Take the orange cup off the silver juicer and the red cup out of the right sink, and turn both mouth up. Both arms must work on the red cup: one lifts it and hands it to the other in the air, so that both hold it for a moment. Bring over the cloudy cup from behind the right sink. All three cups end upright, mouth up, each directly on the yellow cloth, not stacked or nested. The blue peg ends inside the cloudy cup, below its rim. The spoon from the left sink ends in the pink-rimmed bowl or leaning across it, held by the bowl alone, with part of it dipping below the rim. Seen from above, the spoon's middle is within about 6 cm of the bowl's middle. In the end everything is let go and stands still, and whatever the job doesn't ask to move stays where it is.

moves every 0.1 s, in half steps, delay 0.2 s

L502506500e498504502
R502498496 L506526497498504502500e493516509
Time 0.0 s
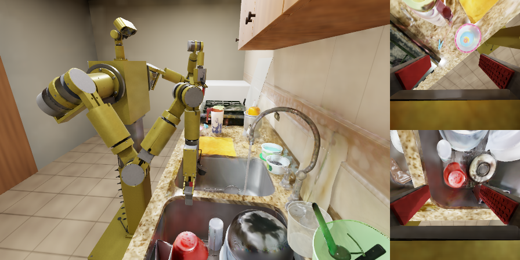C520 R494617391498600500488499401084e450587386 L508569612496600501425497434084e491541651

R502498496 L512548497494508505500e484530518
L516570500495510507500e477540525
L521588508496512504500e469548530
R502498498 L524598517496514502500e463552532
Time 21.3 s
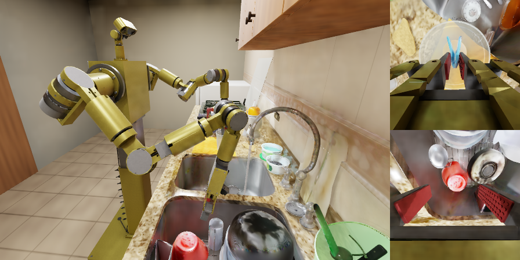C520 R507630388476597505481500402081e459572377 L545611519506600496411503455015e496543581

L500528500
L500528498
L500522500
L500520500
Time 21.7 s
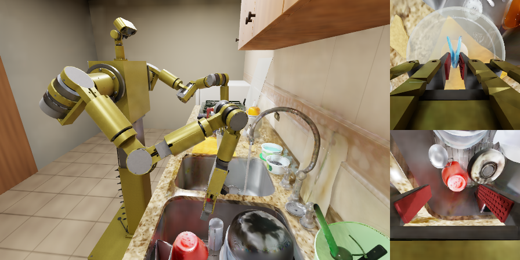C520 R507630388476597505481500402081e459572377 L545617519506600496411503455015e496546581

L502520500
L500512500500500500514
L500502500500500500507
L500500500500500500505
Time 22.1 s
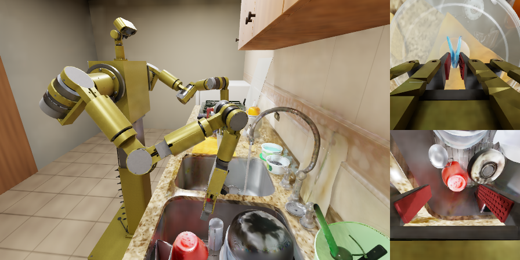C520 R507630388476597505481500402081e459572377 L546621519505600496411503455016e496548581

hold
hold
hold
L498452502
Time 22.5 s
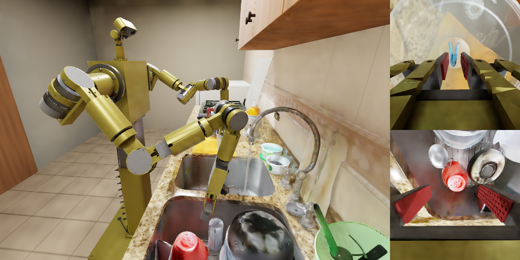C520 R507630388476597505481500402081e459572377 L545621519505600496411503455023e496547581

L496404504
L500402500498500500521
L500414500498500500521
L498418502500500498516
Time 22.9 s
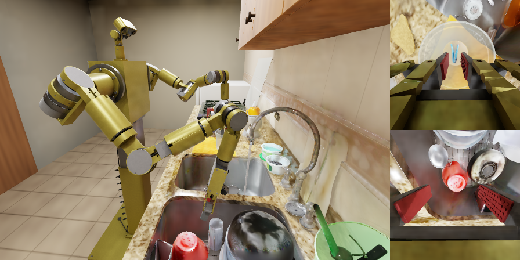C520 R507630388476597505481500402081e459572377 L545610520505600497411503455025e497542581

L498418502
L498452500
L500486498
hold
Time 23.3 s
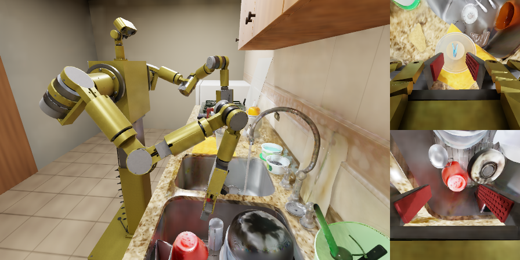C520 R507630388476597505481500402081e459572377 L545594521506600497411503455043e497533580

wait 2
R474540505501500510500e490516503
R413626512506502532500e471548511
R357682516509502547500e454570517
R371642513507502540500e459554515
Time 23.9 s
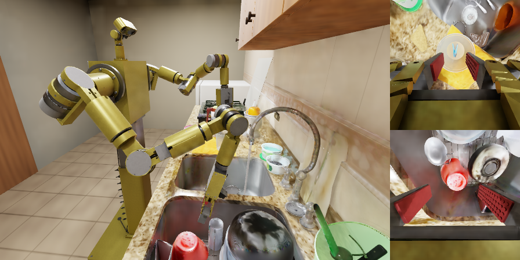C520 R502638389470595506481500402081e457575378 L545592521506600496411504455043e497532580

R440556507502502516500e481524506
R488510501
hold
hold
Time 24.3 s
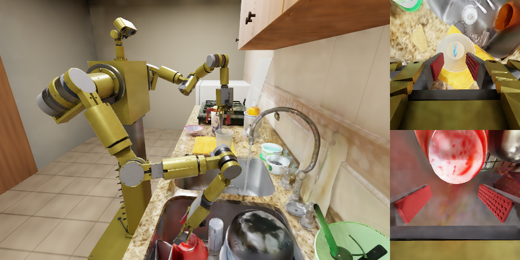C520 R482660391450586511480500402081e451584380 L545592521506600496411504455043e497532580

hold
R492510501
R486520502
R484524502
R484524502e488504485
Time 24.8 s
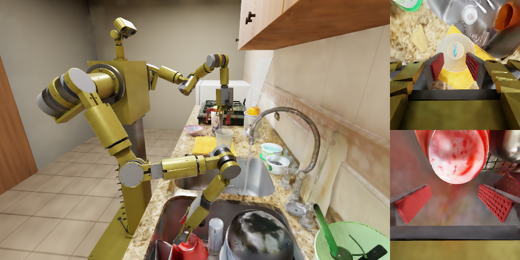C520 R482661391451586510480500402081e450585380 L545592521506600496411504455043e497532580

R484524502e490500483
R484524500
R484522502
R492516501
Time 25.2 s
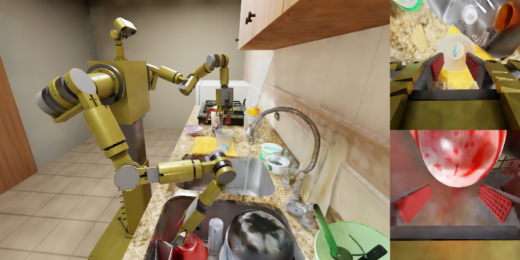C520 R479666392451586511480501402081e447586378 L545592521506600496411504455043e497532580

R498510500
R510504497e517480490
R522500496e529470493
R523498491
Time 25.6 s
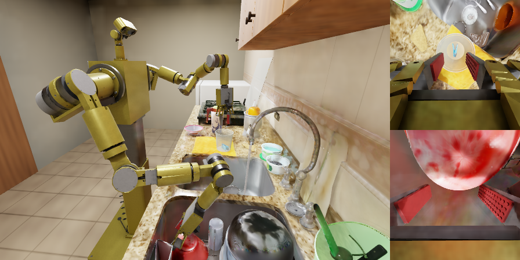C520 R477670393451586511480501402081e446587378 L545592521506600496411504455043e497532580

R524498495
R528498495
R516498498
R504498500502500502495e509486495
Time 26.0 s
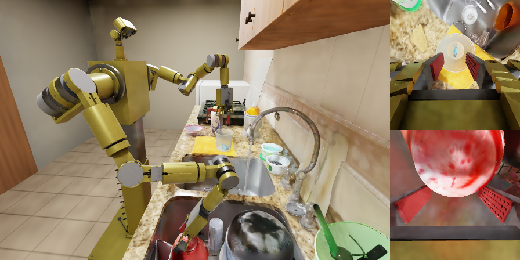C520 R481670391450586511479500402081e451583377 L545592521506600496411504455043e497532580

R502500500502500502495e505490493
R502498498498500500490
R500500500500500500490
R500500500500500500495
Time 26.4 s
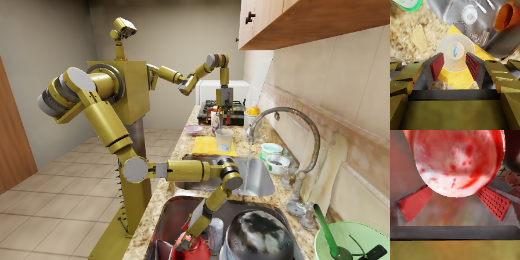C520 R483670392450586512479501402079e454580378 L545592521506600496411504455043e497532580

R500500500500500500495
R500488500500500500495
R500476500500500500505
R498454502
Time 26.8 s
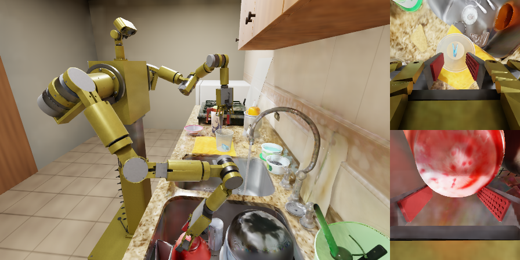C520 R483670391450586511480501402079e454580378 L545592521506600496411504455043e497532580

R496432504
R498430504e495486472
R498430504e499482474
R496428500
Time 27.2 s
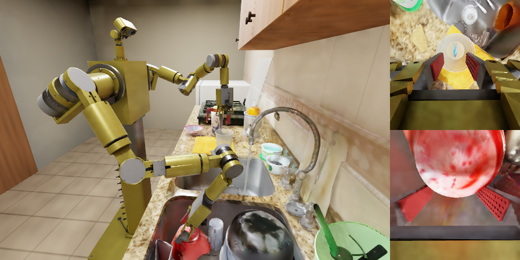C520 R483658392450586511480501402079e453579375 L545592521506600496411504455043e497532580

R498428504
R504420502
R510416501
R512414501
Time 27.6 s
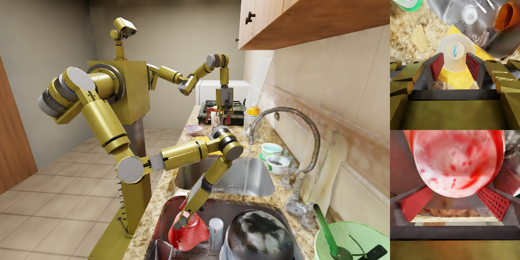C520 R482642393449586510480500402079e453575371 L545592521506600496411504455043e497532580

R512414501
R514414500
R512414501
R512412501
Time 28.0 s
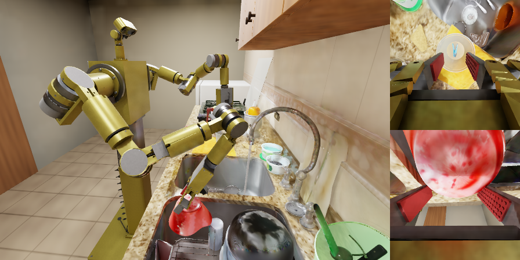C520 R483623392449586510480500402079e458568371 L545592521506600496411504455043e497532580

R512410501e522436485
R508448501e512454483
R502488498
hold
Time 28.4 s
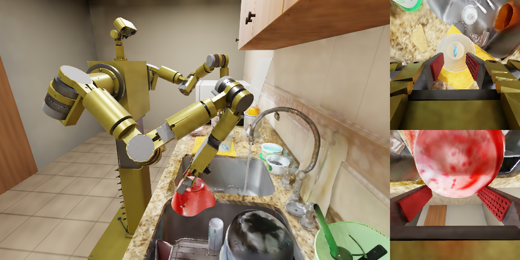C520 R486605393450586511480501402080e463559371 L545592521506600496411504455043e497532580

hold
R520500548513496490500e504508514
R564482672550486466500e516526549
R595422805592478445500e523544592
R556432707562484465500e516528567
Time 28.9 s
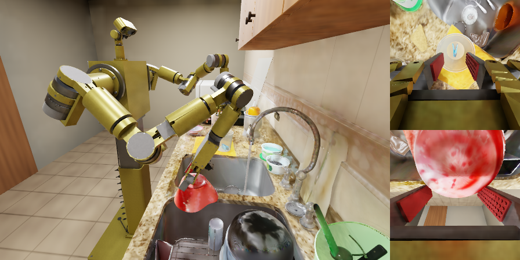C520 R490604402456588518483511402080e464559372 L545592521506600496411504455043e497532580

R534374711570488464500e511530577
R527268789611484447500e511542615
R505344665569490468500e504526574
R488354606556494478500e501518562
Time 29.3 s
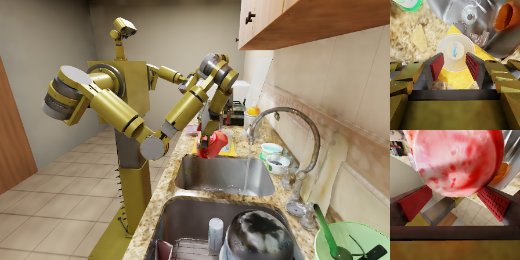C520 R503579458480571567508569428079e467566389 L545592521506600496411504455043e497532580

R484350592554494478500e499514559
R487424542527496489500e500506532
R497488506
hold
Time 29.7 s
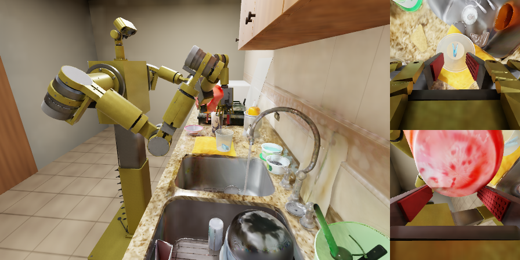C520 R501548482486541590526589463079e468570403 L545592521506600496411504455043e497532580

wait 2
L494502497497500506500e500498500
L473504489488496519500e503502506
L447500480476490535500e504508518
L428486468465486548500e507514525
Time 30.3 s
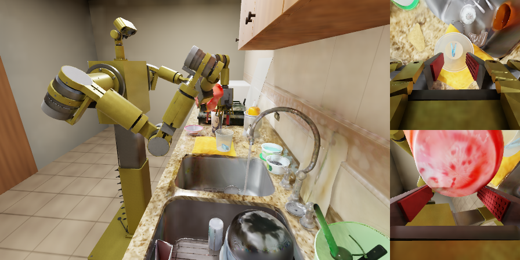C520 R501547483486540590526590464079e468570404 L543593520501600494411499454043e497532581

L416462455454484558500e507516529
L415430443445486565500e506520532
L425394444437488568500e503518530
L440364450435490564500e503522530
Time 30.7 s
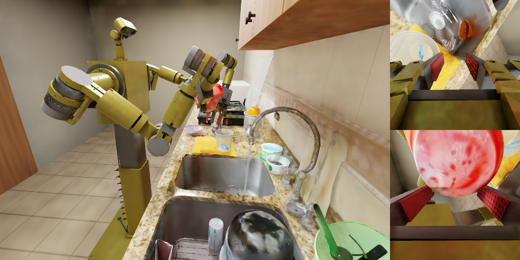C520 R501547483486540590526590464079e468570404 L526587511466587464425452454043e499534585

L464342466434490558500e501522530
L486342487437492549500e501522526
L500356504444494541500e500518520
L508388513457496529500e500514514
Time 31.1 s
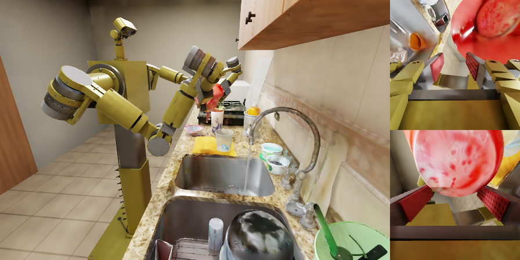C520 R501547483486540590526590464079e468570404 L514556502440537429460409486043e499538591

L508434513476496517500e499510508
L505476506493498505500e498506502
Le500496500
hold
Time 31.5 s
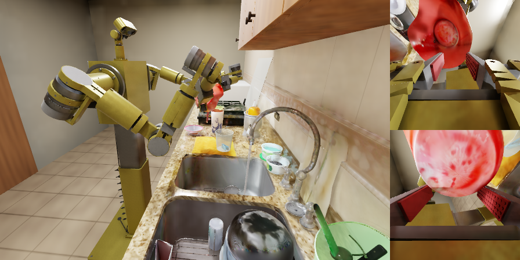C520 R501547483486540590526590464079e468570404 L515537504438506422479403510043e499541593

hold
hold
L492496481e497508488
L478484448e488520469
L473480443e488520465
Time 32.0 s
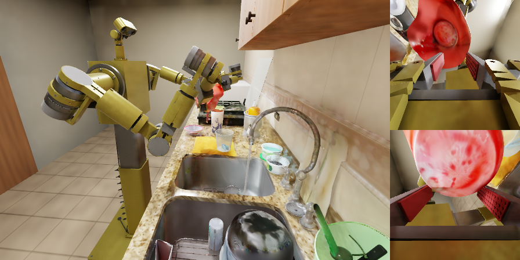C520 R501547483486540590526590464079e468570404 L515536504438506422479403510043e499540593

L485488474e494510483
L497498494
hold
hold
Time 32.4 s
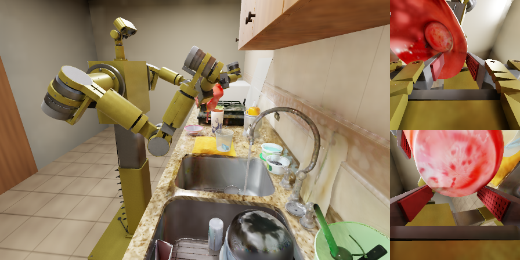C520 R501547483486540590526590464079e468570404 L511533495438505422479403511043e497543588

hold
hold
L500500500500500500460
L500500500500500500460
